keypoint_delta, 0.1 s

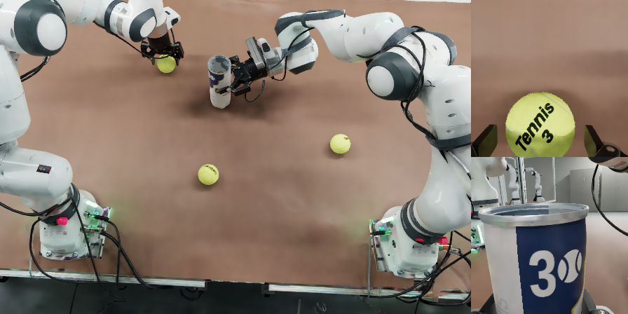R -48 1001 723, -94 17 -30, -30 2 95, 74. L -246 1084 865, 3 100 -2, 100 -3 -4, 85. Camera 1124, 1 91 40, 100 -2 0

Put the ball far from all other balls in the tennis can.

R500500500488501538512499462 L503510504496503504487496504
